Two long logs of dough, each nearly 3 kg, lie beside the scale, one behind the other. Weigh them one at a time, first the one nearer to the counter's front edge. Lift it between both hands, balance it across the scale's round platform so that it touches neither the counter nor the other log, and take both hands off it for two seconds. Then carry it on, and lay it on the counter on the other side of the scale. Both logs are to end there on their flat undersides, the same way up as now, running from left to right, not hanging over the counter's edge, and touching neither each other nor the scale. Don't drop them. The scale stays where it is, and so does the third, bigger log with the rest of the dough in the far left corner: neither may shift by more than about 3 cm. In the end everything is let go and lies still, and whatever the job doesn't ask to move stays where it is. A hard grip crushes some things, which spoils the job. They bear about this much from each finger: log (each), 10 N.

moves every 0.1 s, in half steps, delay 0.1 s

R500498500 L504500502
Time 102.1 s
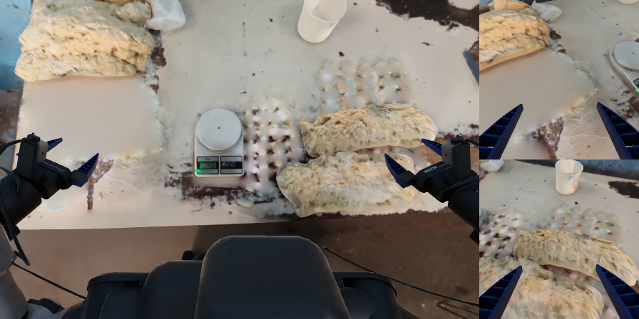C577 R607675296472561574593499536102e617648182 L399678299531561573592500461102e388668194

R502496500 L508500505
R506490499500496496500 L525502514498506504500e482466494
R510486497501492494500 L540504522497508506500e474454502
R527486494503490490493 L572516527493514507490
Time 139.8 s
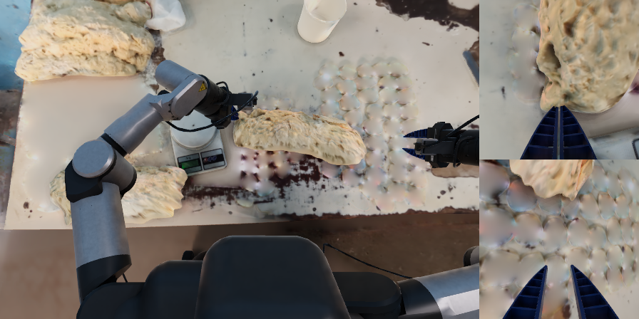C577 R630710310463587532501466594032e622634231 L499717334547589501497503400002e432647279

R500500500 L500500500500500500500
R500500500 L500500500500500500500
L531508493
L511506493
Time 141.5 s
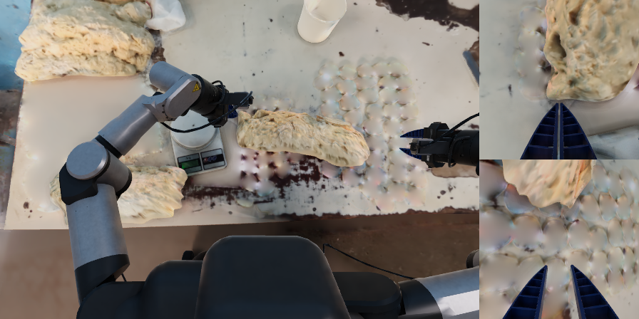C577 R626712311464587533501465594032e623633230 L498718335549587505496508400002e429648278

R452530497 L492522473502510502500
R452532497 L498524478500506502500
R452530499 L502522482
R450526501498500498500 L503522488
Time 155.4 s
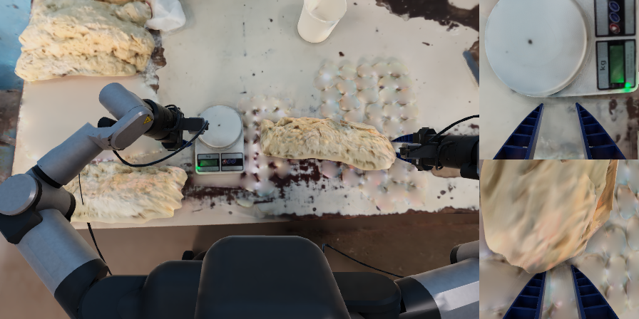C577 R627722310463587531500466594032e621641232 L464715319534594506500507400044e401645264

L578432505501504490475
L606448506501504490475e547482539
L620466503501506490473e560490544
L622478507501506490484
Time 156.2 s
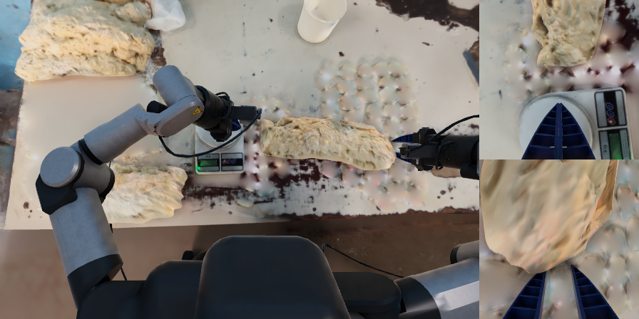C577 R627722310463587531500466594032e621641232 L507707322547588506496509400000e422645276

L550540503500502496505
L522524500500502498505
L502512502500500500505
L502504498500500498505
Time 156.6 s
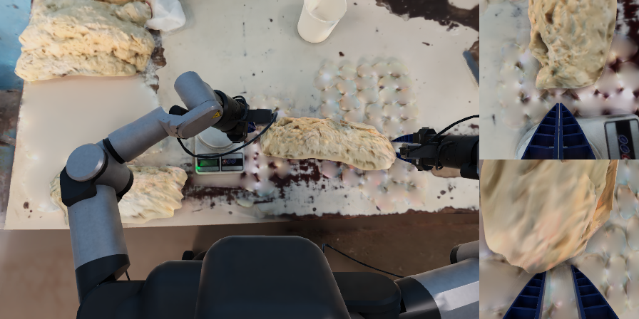C577 R627722310463587531500466594032e621641232 L513712323548587505495509401001e429649278

hold
hold
hold
hold
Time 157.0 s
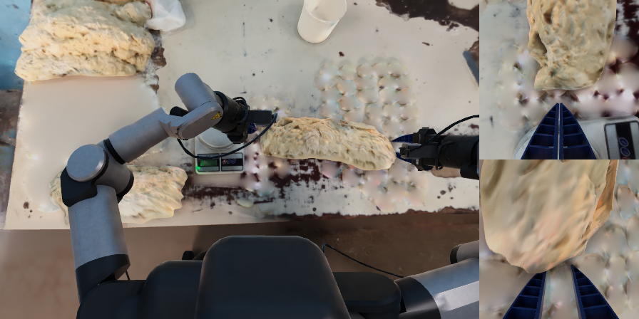C577 R627722310463587531500466594032e621641232 L514713322549587505495509401001e429650277

L502504502
R498500502 L504510500
R496502502 L512530499
R494502501 L520546498
R490502503 L520550496
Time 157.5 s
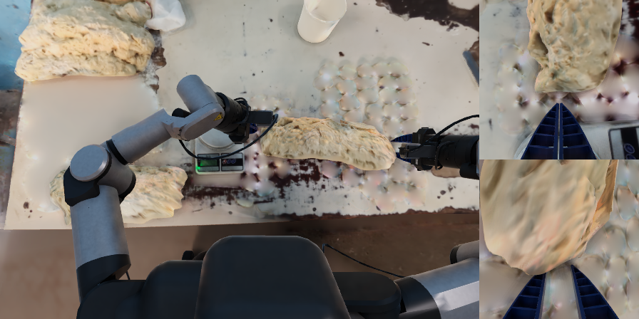C577 R626723311463587531500466594032e621641232 L516719323549587506495510401001e431652277

R488502503 L520544496
R490502501 L514534497
R492500499500498498500 L510524497
R492500501 L506514499
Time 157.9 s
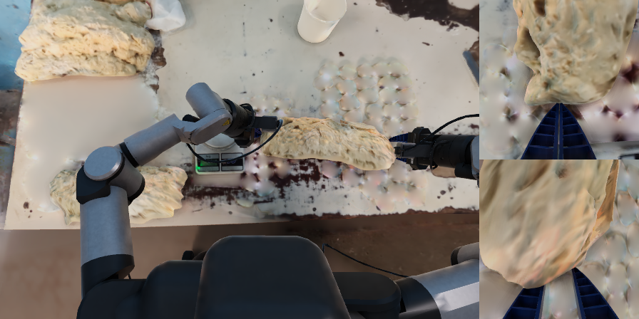C577 R623723311463587531500466594032e621641232 L519724323549587506495509401001e434655277

R492500501 L506510497
R492498501 L504508498
R492498501 L504506498
R492500501 L504506498
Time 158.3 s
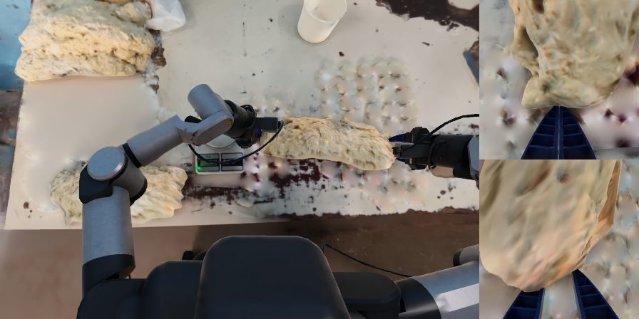C577 R623723311464588531499466594032e622640231 L519726323549587506495509401001e435656277

R492500501 L506506497
R488498503 L513504493498504500500
R482498504500498502500 L519502490
R471498505499496506500 L530496485498502496500
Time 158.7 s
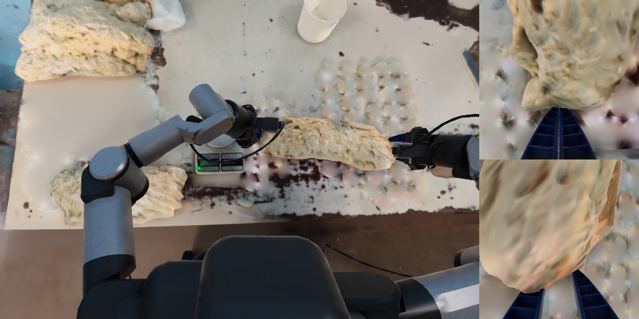C577 R622723311464588531499466594032e622640231 L520726323548587505494509401002e436656277

R459498506501496508500 L538492479499504492500
R461492510503496510500 L540488482499506490500
R460488514505496511500 L542482484499506490500
R462482517503496510500 L542476484499504490500
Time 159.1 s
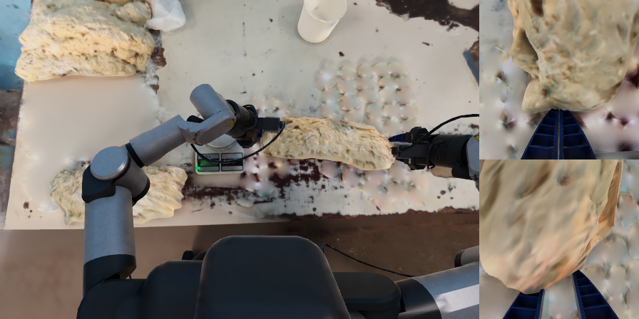C577 R622723311464588531499466594032e622640231 L521726323549587506494510401002e437656277

R462474519505496509500 L544468486499504488500
R462468519505496509500 L542458486499504488500
R464462517505498509500 L542450484499504490500
R466458519505498511500 L544446486499504488500
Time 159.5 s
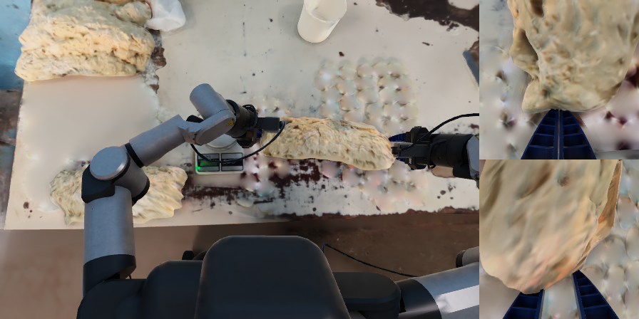C577 R621721311464588531499466594032e622639230 L520725322547588505495508401002e436656277

R470460519505496509500 L547442490501504486500e508496503
R470452519505498509500 L547434490501504486500
R470440519505498507500 L547428492501504486500
R462436521505496507500 L537424493503506488500
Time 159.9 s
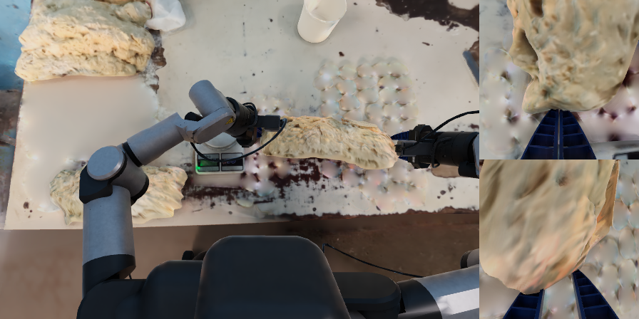C577 R621716311464588531500467594032e623635230 L520720322547588504495508400002e435654278

R456438520505496509500 L529418493503504486500
R438444522505494509500 L511426493501502486500
R423452525505494507500 L497436494501502486500
R399464531507492507500 L472452495501500488500
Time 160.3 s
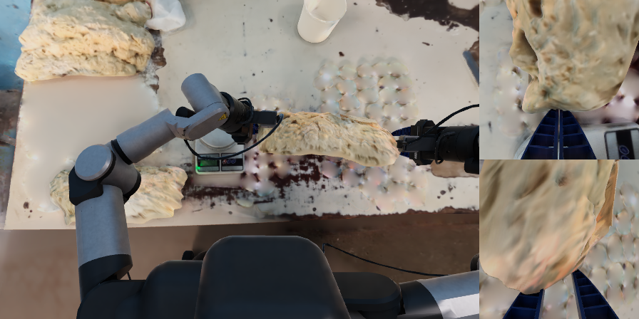C577 R613708313463588531499467594032e623631229 L512712323547588506496509401002e427651276

R385474531505490507500 L457462492501500488500
R364478531505488507500 L436468492501498488500
R352478534505488507500 L426468495501498486500
R344478535505486509500e489536533 L420470498501496488500
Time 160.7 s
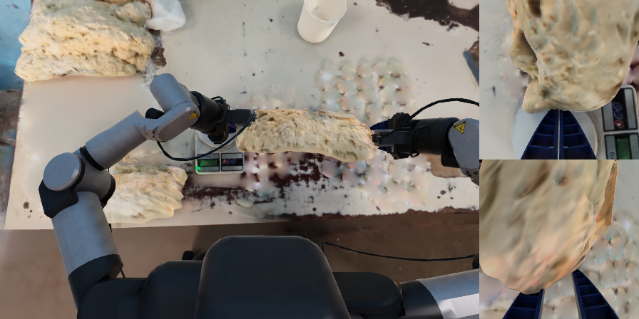C577 R592708317462588528495467594032e622633233 L490711322547588508500509400002e412650270

R344478535507486509500e484544543 L420472500501496488500e432502455
R342474537507488509500 L418472500503496488500e438502452
R340472535507486509500 L418472500501494488500
R340474531505486509500 L418472500501496488500
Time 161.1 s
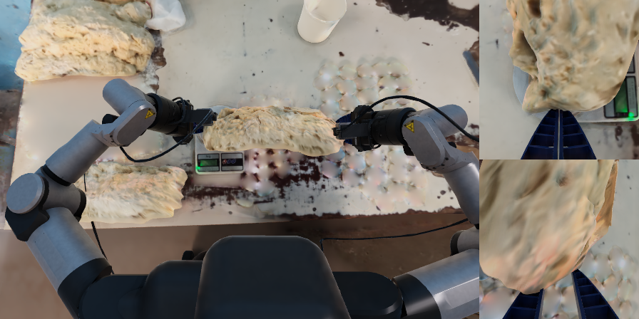C577 R567708323461588527490467594032e617640242 L465711322547588510504509401002e399649260

R339474529505486509500 L417472504503496488500
R339472529507486509500 L419474506503494488500
R343472527505486511500e439536571 L423474509501494488500
R363476523505488511500e442532559 L443478509501496488500
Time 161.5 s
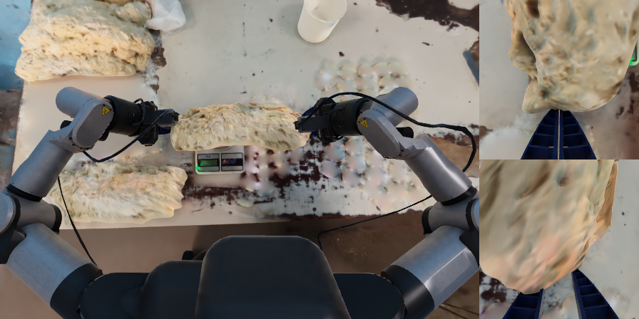C577 R543708327459588525485467593032e608645254 L441712323546588512509509401002e391646252

R380478521505490511500 L461480510503496488500
R412490514505492509500 L493490507503498486500
R431502508505494509500 L513498507503500486500
R451502505503496510500 L531496509503502486500
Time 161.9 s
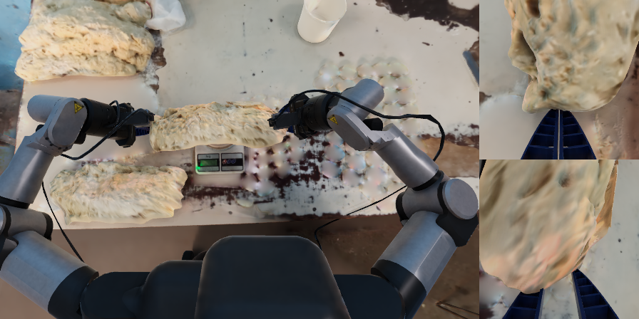C577 R533711329459588524482466592032e602649260 L431715322545588513511509401002e389646250

R459498506503496510500 L539492512503502486500
R464494503503498510500 L543488508503502488500
R466492499503498508500 L542486506503502488500
R472494497501498506500 L536490503503504490500
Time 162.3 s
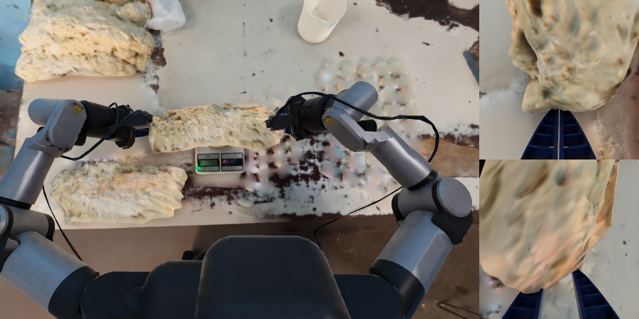C577 R533713329458588524483467593033e601651260 L431717322546588513512508401002e389647249

R478498496500498504500 L530494501501504492500
R488498499500498502500 L520492502501502494500
R498498504500500500500 L512492503500500496500
R508498505 L502492504
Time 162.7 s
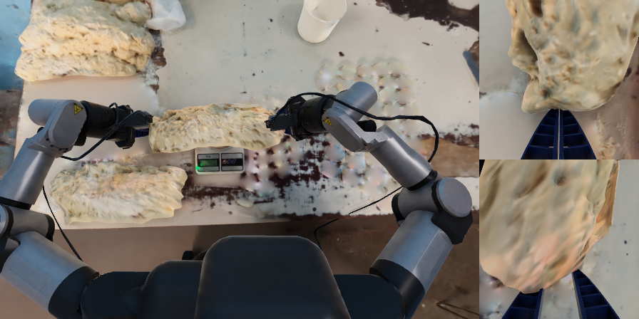C577 R533714329459588524483467593033e601650260 L431717322546588513511509401002e389647249

R518496504 L490492503500500498500
R524496504 L484494502e496486500
R528496505 L482494502
R520500504 L486496501
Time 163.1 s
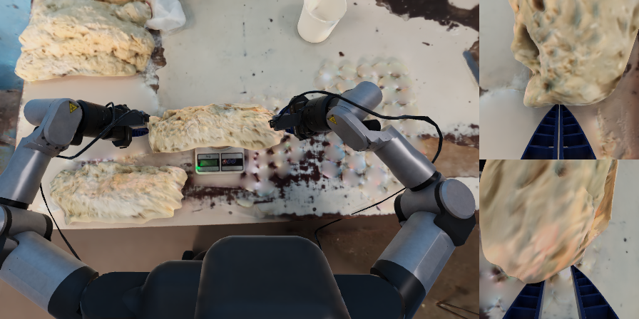C577 R537713329458588523482467593032e602650259 L428716323546588513511509401002e389646249

R514500503 L496496500
R508498503
R506498503
R504498502
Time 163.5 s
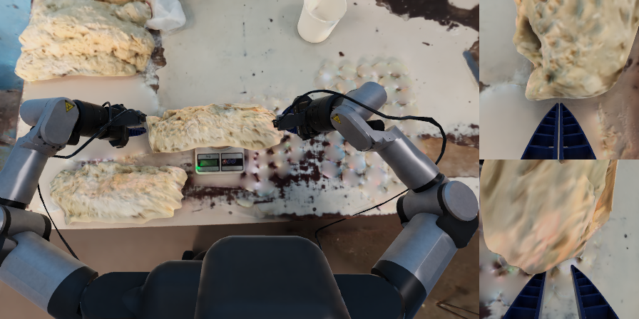C577 R538713329458588523482467593032e603650258 L427716323546588513511509401002e388645249

R504498502
R504498502
R504498502
hold
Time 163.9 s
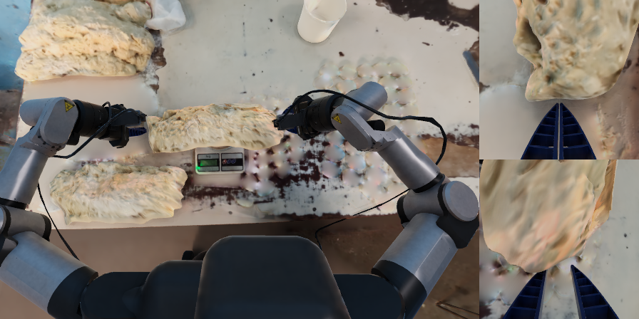C577 R538713330458588523482467593032e603648258 L427716323547588513511509401002e388645249

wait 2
Re508470503
Re511442507
R508502501e507428511
R504502500e503442508
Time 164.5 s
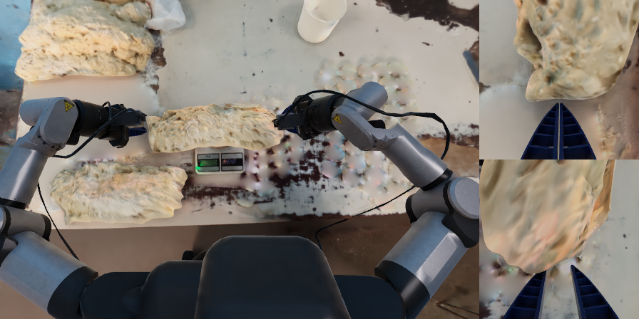C577 R537714329458588523482467593032e604643259 L427716323547587513511509401002e388645249

R505494507
R501486510504504502500
R501490508
R502496502
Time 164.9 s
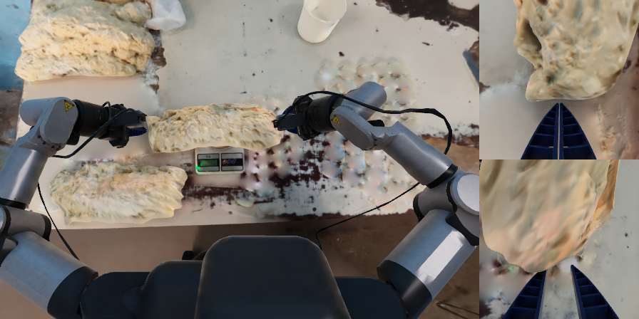C577 R538713330459588524482466593032e604639260 L427716323547587513511509401002e388645249

hold
hold
hold
hold
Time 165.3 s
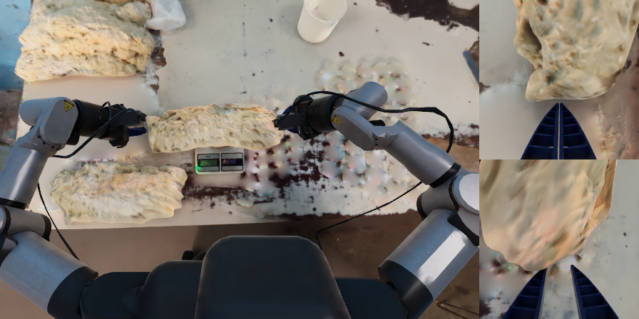C577 R538713330459588524483466593032e605637260 L427716323547587513511509401002e388645249

hold
hold
hold
R498500500499502506500 L498500500506498503500
R496500502499504512500 L498500500509496507500
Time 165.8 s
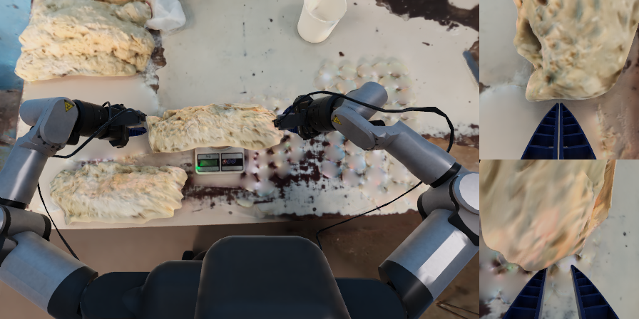C577 R538713330457587524484466593032e605638259 L427715323546587515512510401002e387644248

R498500502500506520500 L497502494517494514500
R496500502502510526500 L497502494522492518500
R500502502499512528500 L495504487522494520500
R498502500499510528500 L497504490522494520500
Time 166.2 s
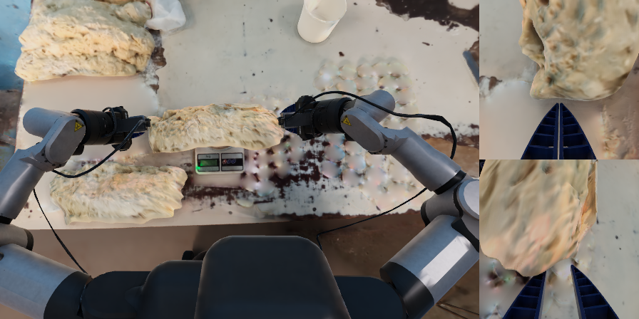C577 R535712330443578527495464593032e608640256 L427715323535588531516526405002e383639241

R502504502500508520500 L497504490517496516500
R502506500499506514500 L499504490513498511500
R502502502499504508500 L498502496507498507500
L500504496
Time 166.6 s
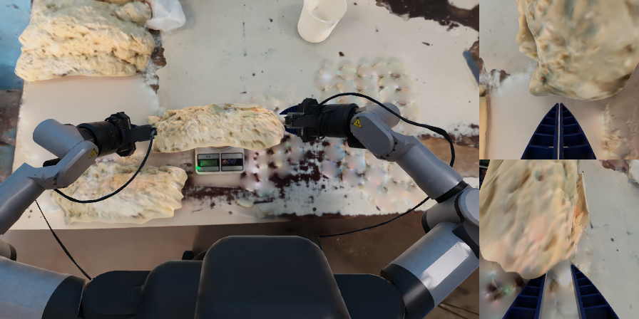C577 R536712330436571530503464593032e610643252 L427715322527588540517536408002e381635237

hold
hold
R496504500 L502504500
R492508499 L504506498
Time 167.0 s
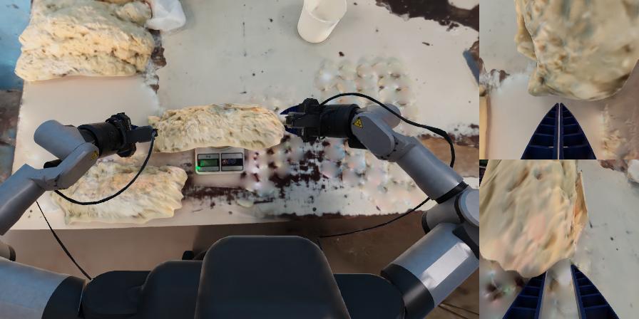C577 R535712330436571530503464593032e610644252 L427715322526588540517537409002e381635237

R482510498 L512512499
R476510496 L516516500
R474504496 L516512500
R480502498 L512508501
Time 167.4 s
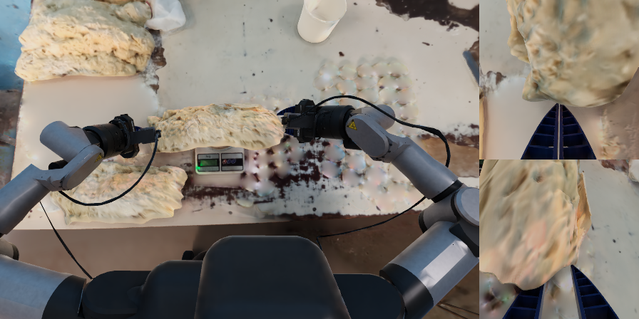C577 R532714330437571530504464593032e609645253 L429718322526588540517537409002e382637238

R480498496500496502500 L520504500
R477496492 L530500499500502498500
R469492489499496506500 L534494499501506494500
R459488486499494508500 L542492500503506492500
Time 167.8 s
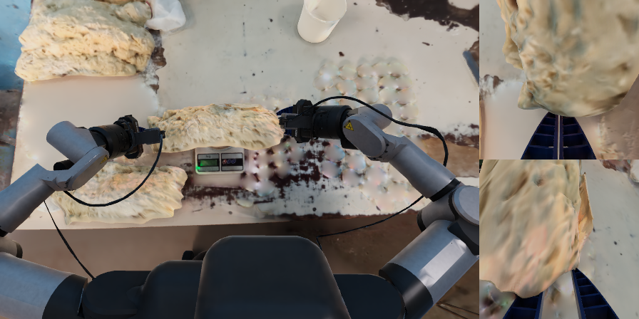C577 R531714330436571530503464593032e609645254 L431718321526588540516537408002e382638238

R459482490499494508500 L542488504503504490500
R456476494501494508500 L541484508505506490500
R456470496503496510500 L541476510505504490500
R456462498503496510500 L539468512505504490500
